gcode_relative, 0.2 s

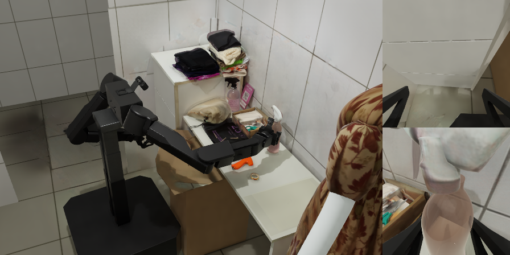R 776 -406 126, 89 40 -19, 41 -91 0, 58. L 317 264 -204, 85 8 -52, 0 -99 -15, 100. Base. Camera -333 -1624 1239, 37 74 -56, 89 -45 0

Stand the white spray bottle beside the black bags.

T1 G91 G1 X-0.2 Y-0.1 Z-1.4 A0.0 B0.0 C0.0 S47.4
